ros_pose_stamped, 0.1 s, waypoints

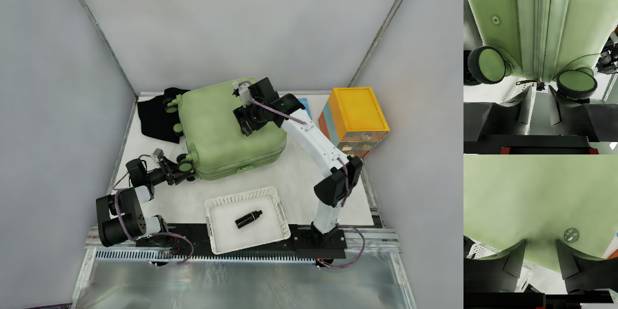R 361 -34 257, 47 43 -77, 68 -74 -1, 57. L 235 206 129, 53 -84 -11, 10 -7 99, 30. Camera -161 2 956, 49 3 -87, 1 -100 -3
right_pose: {position: {x: 0.3607, y: -0.0344, z: 0.2568}, orientation: {x: -0.877, y: -0.340, z: -0.316, w: 0.125}}
right_gripper: {position: 0.0567}
left_pose: {position: {x: 0.2350, y: 0.2063, z: 0.1295}, orientation: {x: 0.712, y: 0.222, z: 0.168, w: 0.645}}
left_gripper: {position: 0.0304}

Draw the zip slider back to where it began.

right_pose: {position: {x: 0.3509, y: -0.0425, z: 0.2288}, orientation: {x: -0.894, y: -0.345, z: -0.264, w: 0.111}}
right_gripper: {position: 0.0578}
left_pose: {position: {x: 0.2422, y: 0.2050, z: 0.1283}, orientation: {x: 0.711, y: 0.211, z: 0.179, w: 0.646}}
left_gripper: {position: 0.0317}
